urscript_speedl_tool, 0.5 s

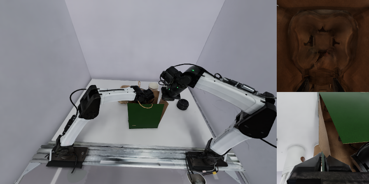R 175 444 428, -15 92 36, -99 -14 -5, 4. L 57 619 418, 21 98 1, 7 -1 -100, 34. Camera 696, 2 67 74, 100 -3 0

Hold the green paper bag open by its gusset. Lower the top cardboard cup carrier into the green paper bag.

speedl(in_tool([0.001, -0.001, 0.000, 0.00, 0.00, 0.00]), a=5) # right
rq_move(248) # right
speedl(in_tool([0.001, 0.006, -0.067, 0.00, 0.02, 0.01]), a=5) # left
rq_move(174) # left
